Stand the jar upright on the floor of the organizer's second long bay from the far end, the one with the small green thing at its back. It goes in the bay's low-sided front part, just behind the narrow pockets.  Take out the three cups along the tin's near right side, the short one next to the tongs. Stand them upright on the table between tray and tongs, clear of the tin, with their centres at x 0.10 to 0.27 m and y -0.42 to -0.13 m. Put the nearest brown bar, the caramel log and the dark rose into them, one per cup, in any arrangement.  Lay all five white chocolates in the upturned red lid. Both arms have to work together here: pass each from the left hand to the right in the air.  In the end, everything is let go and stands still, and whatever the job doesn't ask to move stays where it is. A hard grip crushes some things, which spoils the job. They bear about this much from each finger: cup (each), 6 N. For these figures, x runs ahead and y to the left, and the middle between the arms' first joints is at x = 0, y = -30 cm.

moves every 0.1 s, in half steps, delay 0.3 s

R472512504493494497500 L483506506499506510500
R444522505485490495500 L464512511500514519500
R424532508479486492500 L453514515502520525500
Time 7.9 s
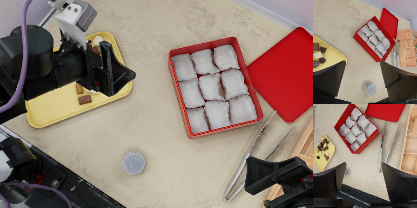C575 R554635254510560580581542458087 L480637308568548556573456448088

R424534508477490491500 L447508517503524527500
R434526508478494488500 L451502512503530527500
R440518510483496487500 L454502505503532527500
R438510511484496486500 L454506505501534528500
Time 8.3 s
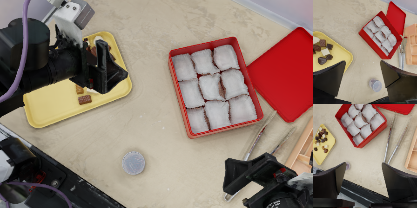C575 R543640254503566575585538464087 L475641311564555553576462447088

R436512512484496486500 L450508503502536529500
R438514513483496487500 L451506505501536528500
R436518512483496487500 L449506506501536528500
R436518512483496487500 L449506506501536528500
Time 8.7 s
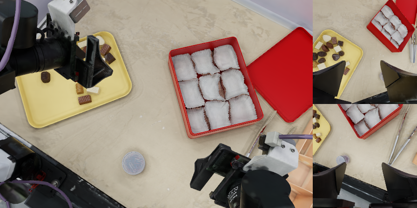C575 R530646255500575566590529468087 L466643314561564547575472440088

R435518510483496487500 L451508505501534528500
R434518511483494487500 L448508504501534528500
R433520509481494486500 L447508505501534528500
R434520508481494486500 L448506507500534526500
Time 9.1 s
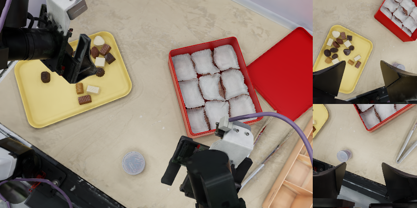C575 R517651256499582557594520472087 L458645316556573539571482432088

R432522508481492486500 L446506508500534526500
R433522507480492487500 L448506507500532526500
R439520505483494487500 L449506506500530526500
R460512504486496490500 L462502503500524519500
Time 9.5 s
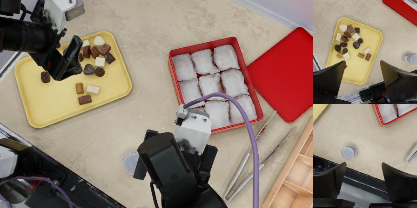C575 R505656258499588547597513478087 L450648319549581532564492424088

R469508500489498490500 L475498502500516512500
R476504499489498490500 L486494500502510506500
R471502502490496492500 L490490499500506504500
R473506498490496492500 L494490502
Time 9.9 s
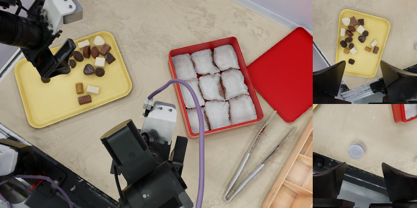C575 R494661259501592539598507483087 L443650320543587526555497417088

R481506496492498491500 L494490502
R485502495493498493500 L496490500
R486500497494498494500 L496492500
R485500498494498494500 L497494499
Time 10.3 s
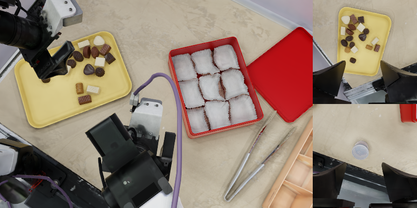C575 R489662260502594535599503485087 L443650320542587525553499415088

R485500498494498494500
R486500497495498496500
R492498495
R498496494
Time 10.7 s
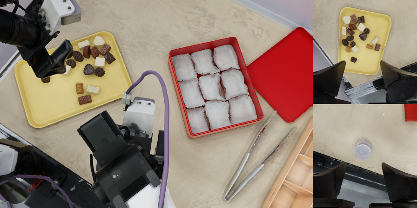C575 R487664260503595532599501487087 L442649320542587525552499415088

R500494496
R498492497
R498494497
R498494497
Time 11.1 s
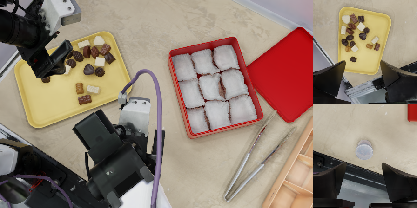C575 R485664260504595531599500488087 L442649320542588524552499415088

hold
hold
hold
hold
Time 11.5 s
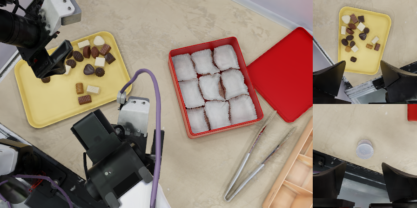C575 R485663260504595531599500488087 L442649320542588524552499415088

hold
hold
R502512503
R500524504
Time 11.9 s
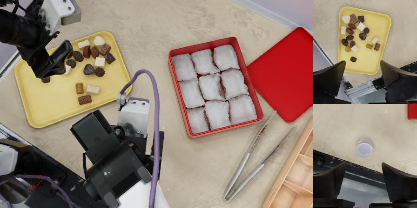C575 R485664260504595530599499487087 L442649320542588524552499415088

R502538506
R503550505
R503564505
R502566506
R501554509
R501546509
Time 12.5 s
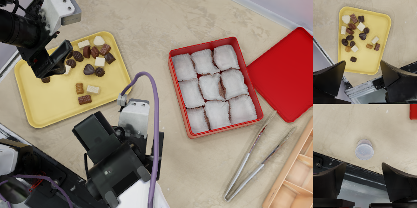C575 R485667259505595530599499487087 L442649320542588524552499415088

R499540510
R502534506
R503532505
R503532505
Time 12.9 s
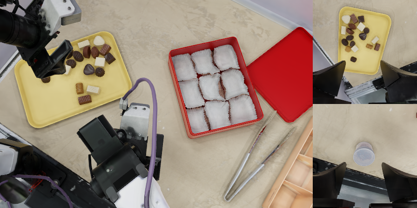C575 R485674259505596529599499487087 L442649320542588524552499415088

R505532504
R504530502
R506530501
R507528503
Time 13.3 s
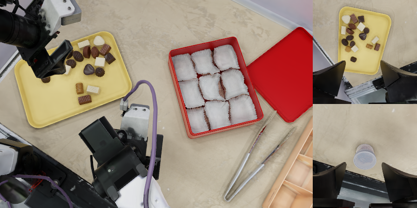C575 R485677260504595530599499487087 L442649320542588524552499415088

R506530501
R507526500
R507520500
R507516500
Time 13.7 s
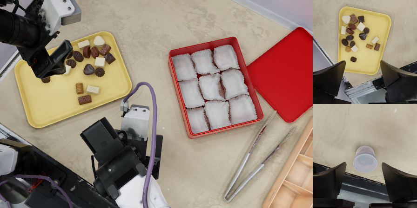C575 R484679260504595530599500487087 L442649320542588524552499415088

R507514500
R507514500
R507514500
R506512498
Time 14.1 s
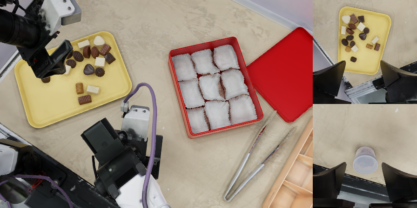C575 R484681260504595530599500487087 L442649320542588524552499415088

R504506500
hold
hold
hold
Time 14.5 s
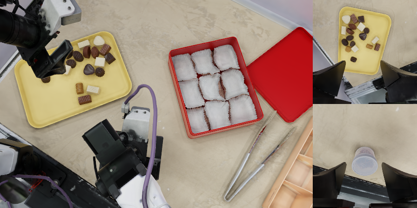C575 R485682260504595530599499487087 L442649320542588524552499415088

hold
hold
R502500499499500498461
R502500499499500498461
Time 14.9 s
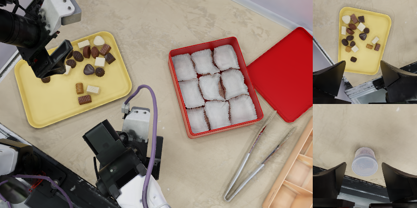C575 R485682260504595530599500487087 L442649320542588524552499415088

R500500500500500500473
R500500500500500500492
R500500500500500500492
R500500500500500500492
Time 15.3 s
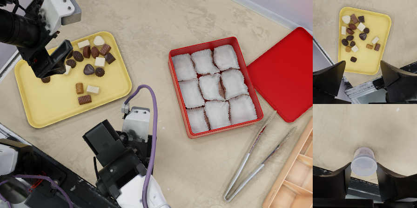C575 R485682260504595530599500488057 L442649320542588524552499415088

R500466500
R500432500
R503400501
R502376503
R518376498501502502490
R535384492500504500490
R564400488500510500490
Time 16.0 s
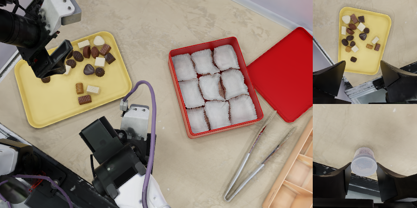C575 R484676260505595530599499488057 L442649320542588524552499415088

R583412490500512500490
R582424491503512501490
R585438492504512502490
R585454489502512503490
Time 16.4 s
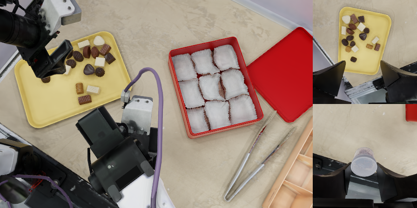C575 R488664261506596529599498485057 L442649320542588524552499415088

R593466486501512502490
R569472490501508502490
R565472490502508503490
R565470490503508505490
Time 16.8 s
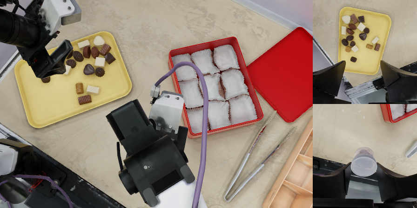C575 R502658261509595529597498477057 L442649320542588524552499415088

R581470489503510505490
R564470493504508507490
R565468494506508506490
R562472494503506505490
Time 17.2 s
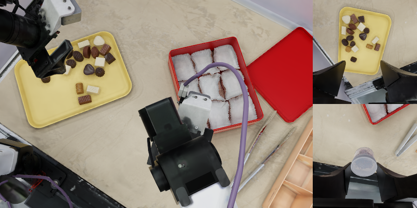C575 R513657261512596527596496472057 L442649320542588524552499415088

R576474492503508505490
R560476493503508505490
R563474491503508505490
R562472489503506505490
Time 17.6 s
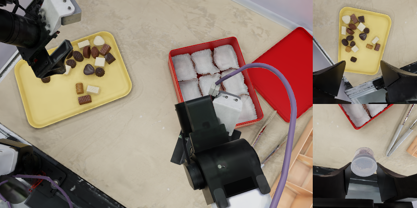C575 R525655261513595527594497465057 L442649320542588524552499415088

R576472490503508505490
R562474489505506504490
R560474490505506504490
R559474489505504504490
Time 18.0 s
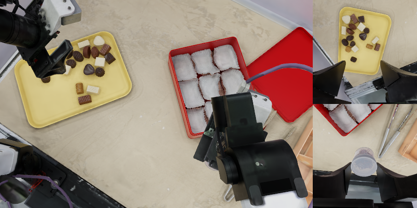C575 R536653261514596526591497459057 L442649320542588524552499415088

R573472492503508505490
R560472493505508504490
R558470494505506504490
R558466501508504505490
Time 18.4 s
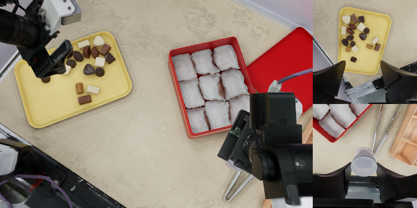C575 R548652261516596525589497454057 L442649320542588524552499415088

R573464504509506504490
R561468504509506504490
R561478504507504503490
R560484505505500504490
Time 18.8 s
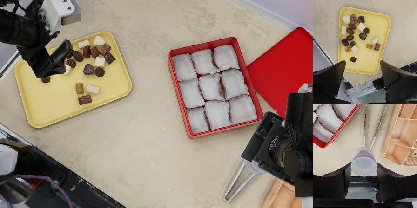C575 R559651259517596523586497449057 L442649320542588524552499415088

R573484506505502504490
R588484504504504502490
R588484504506502501490
R570484506507498503490
